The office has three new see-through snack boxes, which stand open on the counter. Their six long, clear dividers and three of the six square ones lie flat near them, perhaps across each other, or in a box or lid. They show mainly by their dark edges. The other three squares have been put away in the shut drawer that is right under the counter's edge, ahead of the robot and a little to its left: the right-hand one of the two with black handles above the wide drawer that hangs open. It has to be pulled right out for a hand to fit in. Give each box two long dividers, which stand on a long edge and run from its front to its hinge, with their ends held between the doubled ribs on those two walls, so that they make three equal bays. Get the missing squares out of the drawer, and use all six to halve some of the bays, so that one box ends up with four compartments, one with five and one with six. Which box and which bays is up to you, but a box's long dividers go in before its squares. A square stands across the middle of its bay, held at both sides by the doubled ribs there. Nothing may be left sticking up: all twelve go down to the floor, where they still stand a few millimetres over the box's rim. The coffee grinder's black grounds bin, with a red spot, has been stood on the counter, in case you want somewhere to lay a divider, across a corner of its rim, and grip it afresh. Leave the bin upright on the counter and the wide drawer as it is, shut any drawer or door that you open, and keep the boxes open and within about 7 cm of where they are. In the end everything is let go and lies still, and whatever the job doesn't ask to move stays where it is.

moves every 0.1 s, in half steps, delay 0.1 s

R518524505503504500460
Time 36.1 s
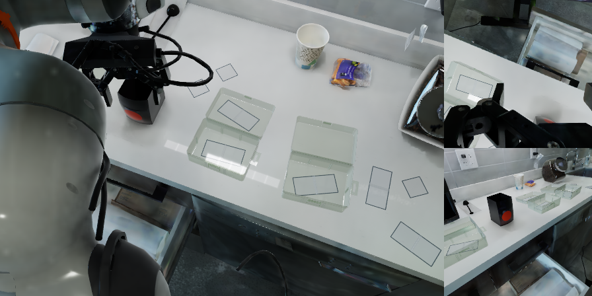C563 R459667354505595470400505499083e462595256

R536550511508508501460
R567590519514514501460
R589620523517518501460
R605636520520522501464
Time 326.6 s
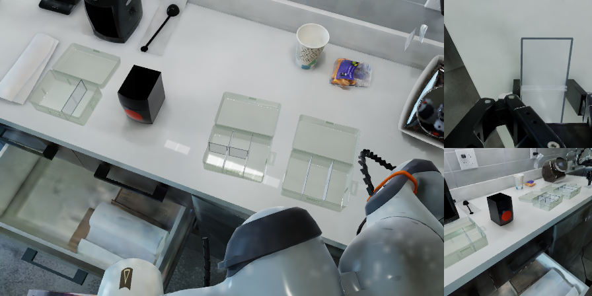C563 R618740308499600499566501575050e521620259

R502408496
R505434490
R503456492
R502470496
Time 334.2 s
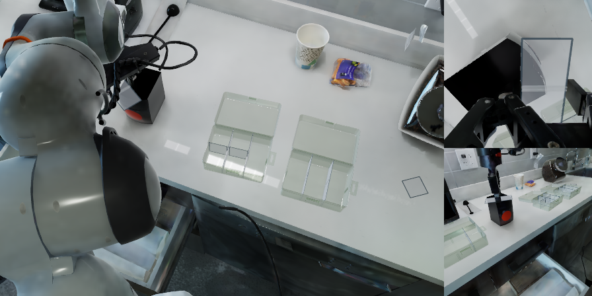C563 R438711394500600498420499440050e457602284

R493508519504506499490
R492506518504506499490
R492504518506506500490
R492502518506506500490
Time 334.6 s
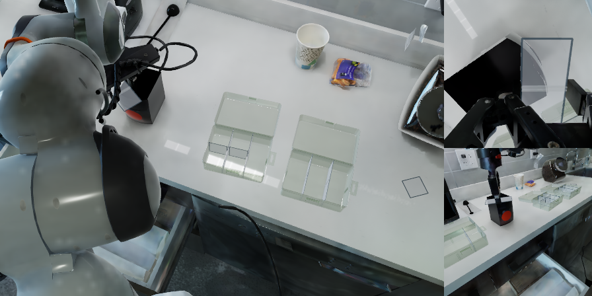C563 R438712394500600498420499440050e457602285

R493500517504506499490
R495500515504506499490
R495500512504504499490
R496500511
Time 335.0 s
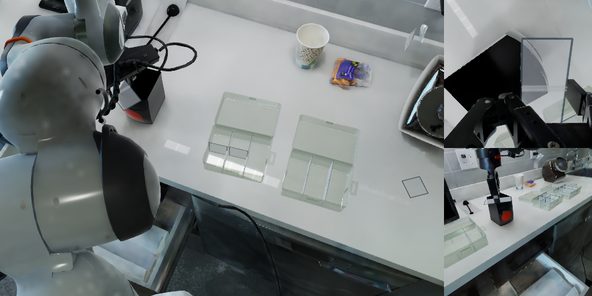C563 R438712395500600499419500442050e457602285

R498500507
R501500504
hold
hold
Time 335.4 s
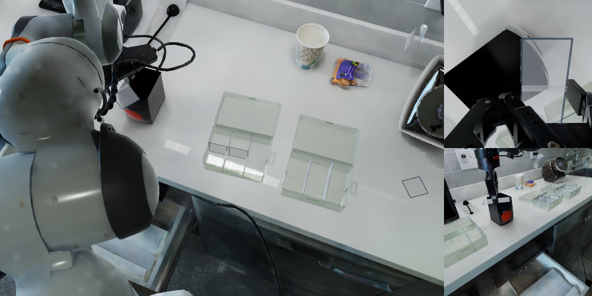C563 R437712396500600500418500442050e456602285

hold
hold
hold
R502500499499500498514
R502500499499500498513
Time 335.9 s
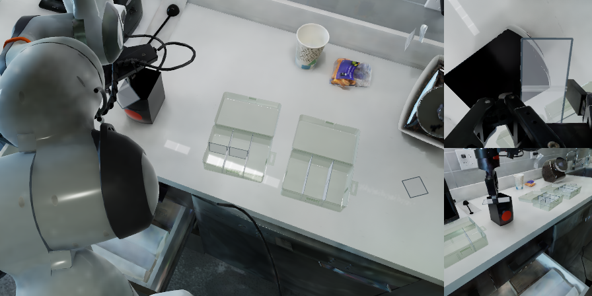C563 R437712396500600500418500442050e456602285

R502500499499500498513
R502500499499500498507
hold
hold
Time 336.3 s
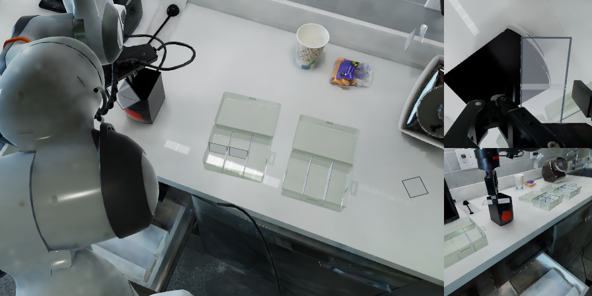C563 R437712396500600500418500442063e456603285

hold
hold
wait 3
R498476494506500492467
R493452492512500484467
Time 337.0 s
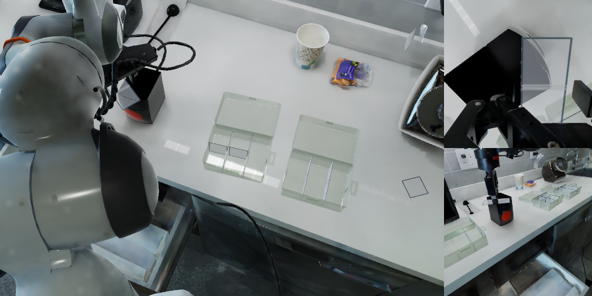C563 R438712396502600500418502442060e456602285

R481454485528498465470
R472462474539498450479
R463476464549498441488
R455492455555496438500
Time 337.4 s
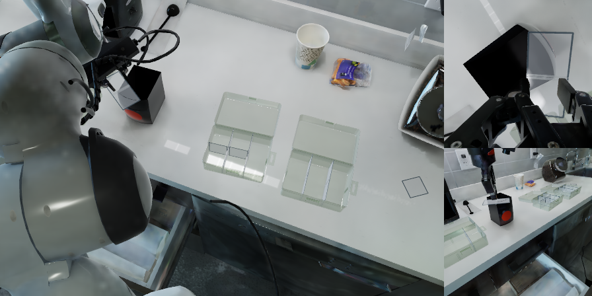C563 R437706397529595515423532445030e454601281

R456500453555496438500
R462502454554494440500
R476506460552496438500
R485510468551498437500
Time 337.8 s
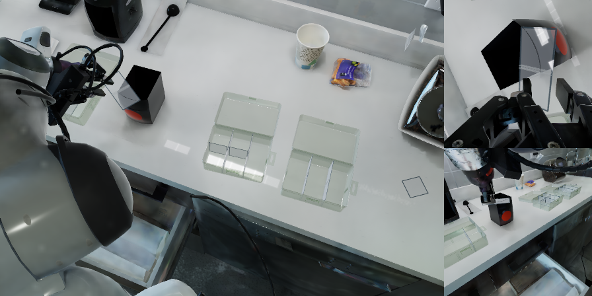C563 R431705393559570541443571459030e449601278

R493524480551498434500
R497538487550498432500
R499546493548498434500
R499548496544498435500
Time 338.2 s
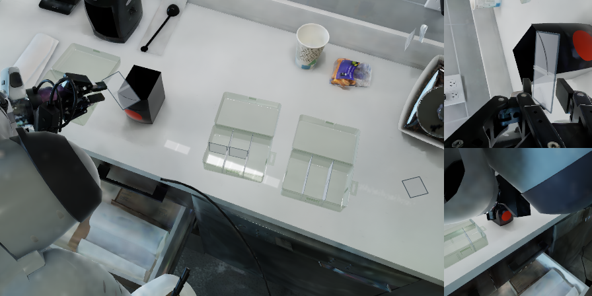C563 R431706391577531556474595483030e439606283

R496542498536500447500
R494534502527500458500
R495524504514502474500
R501514504505502488500
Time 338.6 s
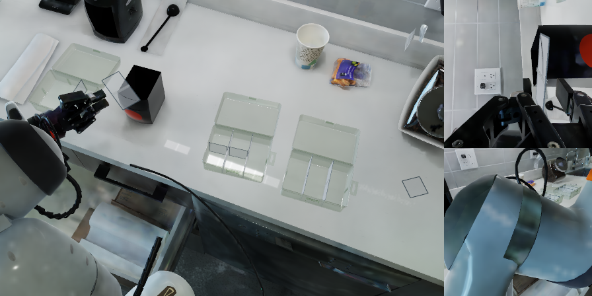C563 R430710391580501559498600501030e427615291

R504506502
R506502500
R507502496
R508506493
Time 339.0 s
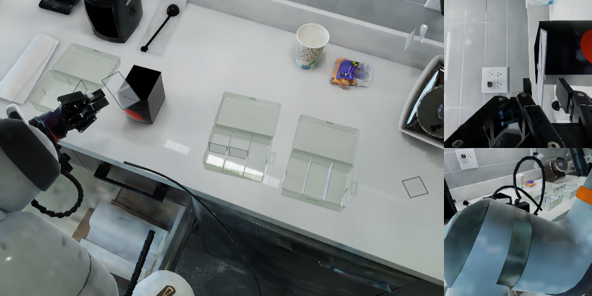C563 R430710392581498559500600504030e424618293

R506506492494500500500
R506506492494500500500
R506506492494500500500
R505506493
R503504495
R502502496
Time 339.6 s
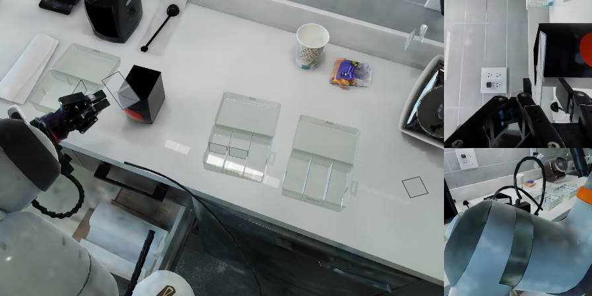C563 R431711391581498559501600502030e424618293

hold
R510500505
R518500511
R526500517
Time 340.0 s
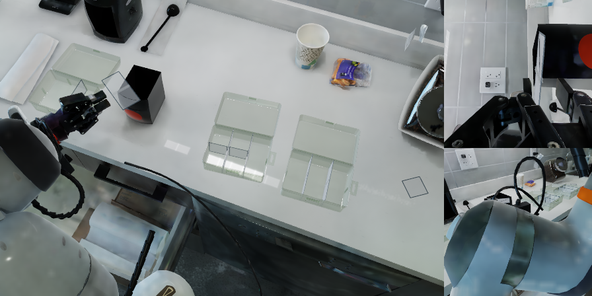C563 R431711391581498559501600502030e424618293

R533500522
R530498522
R523498520
R513496518
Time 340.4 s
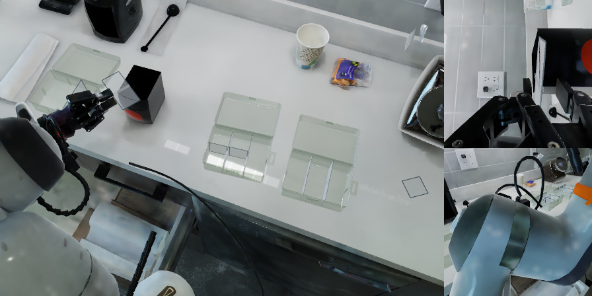C563 R435711393582499557500600501030e425617293

R506496513
R501496510
R501496510
R501496510500496500470
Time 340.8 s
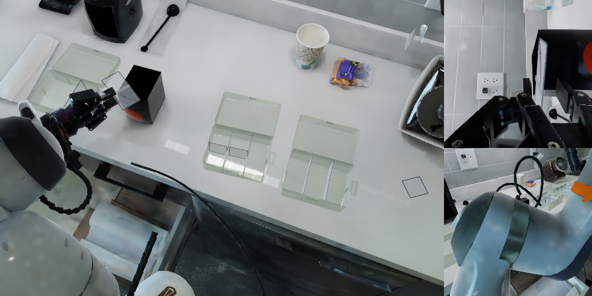C563 R436711393582500557500600501030e426617294

R501496510500496500470
R502496509500496500473
R502498506500498500483
R501500502500500500492
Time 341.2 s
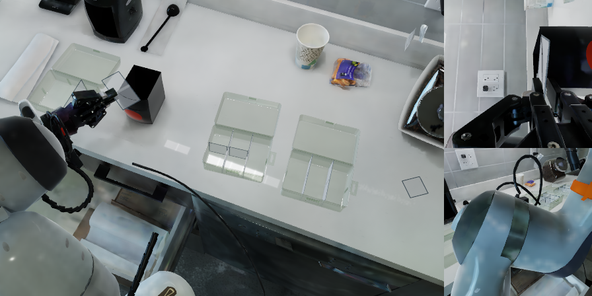C563 R436711395581499559500600501005e426617294

hold
hold
hold
hold
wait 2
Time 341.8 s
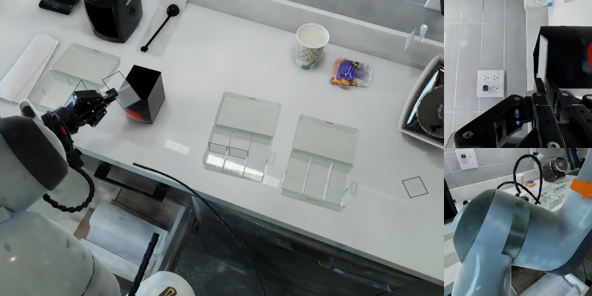C563 R436711395581500559500600501005e427616293

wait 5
R488480492
R477462483
R467436484495502507496
R463416485491504514496
R452432497476510537496
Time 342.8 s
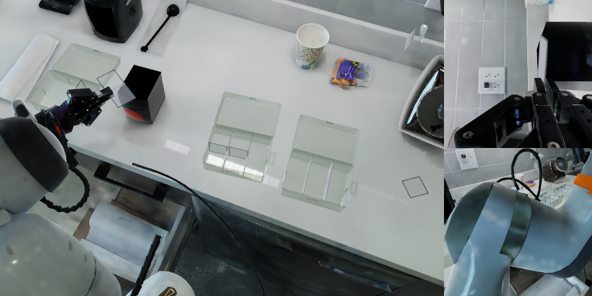C563 R432706394581502559498600499005e429614291

R440458510464512556496
R426482525457514572496
R418494537454514578496
R413502544455514579496
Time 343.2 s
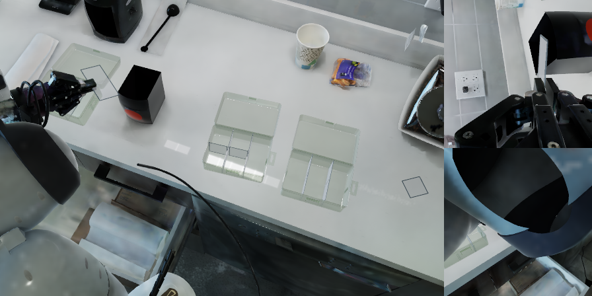C563 R422701395578538550467593481005e436608286

R406510548455514579496
R402514549455514579496
R399516549455514579496
R396524551458514579496
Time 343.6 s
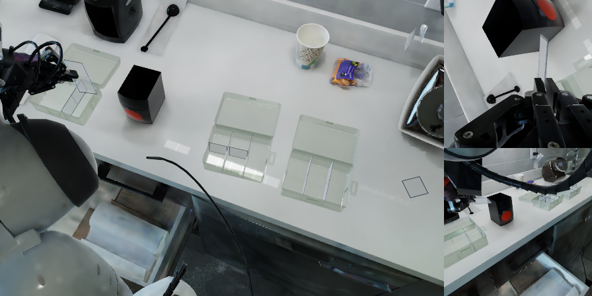C563 R410700400557576531432564466005e440607288

R393534554458514579496
R394546555461514577496
R397554556462514575496
R412562548472512562496
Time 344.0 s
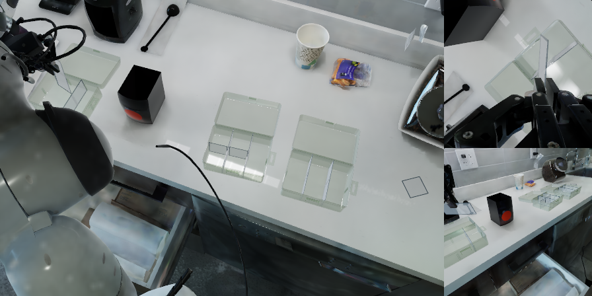C563 R397702405522597510411524462005e443611295

R426566541477508550496
R447568528485506529496
R461568516490504516496
R468558509494502508496
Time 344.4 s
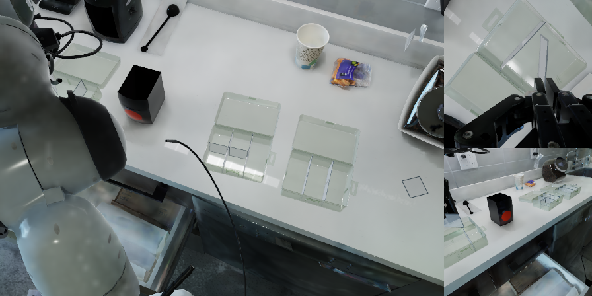C563 R391709409503600502407504464005e444615303

R474548504497502505496
R479538503
R483534502
R484534500
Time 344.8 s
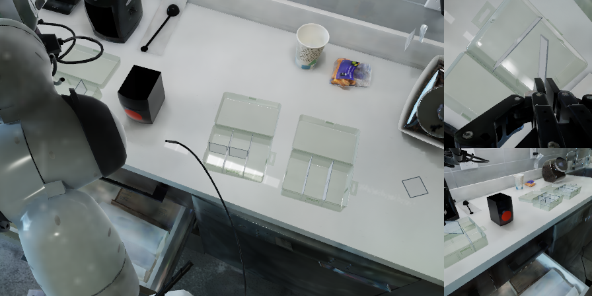C563 R389712410502600502407503464005e443617304

R486534499
R487532498
R487528498
R489526496
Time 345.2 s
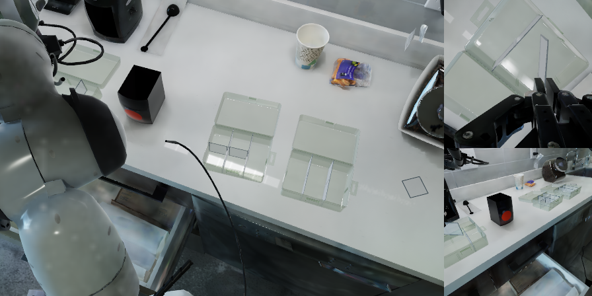C563 R389714410502600502407502464005e443618305

R489524496
R489524496
R489522496
R493516498
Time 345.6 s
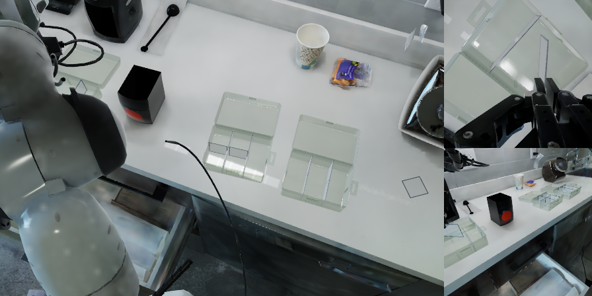C563 R388716410501600501407501464005e443618305

R494508500
hold
R497496500
R498494501
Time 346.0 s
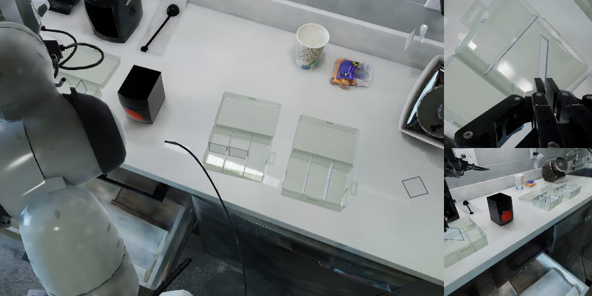C563 R387717409500600500407500464005e442619306

R501494502
R503494503
R504496502
R503496500
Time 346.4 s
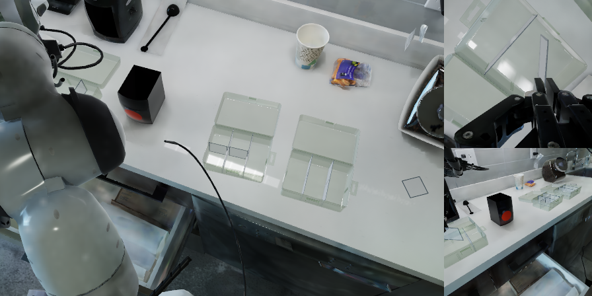C563 R387717410501600500407501464005e442619306

hold
hold
hold
hold
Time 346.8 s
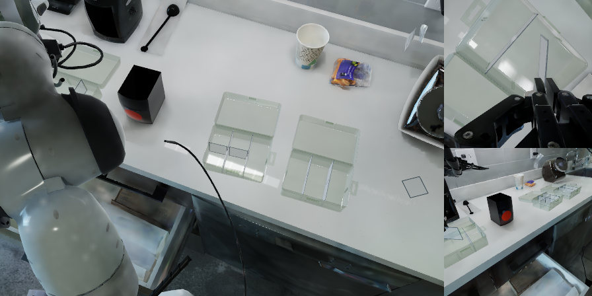C563 R387717410501600501406501465005e442619306

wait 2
R502508496
R502514496
R502522496500500497496
R503530495
R502534496502500496496
R502536499
R501532502
R501526504506500498496
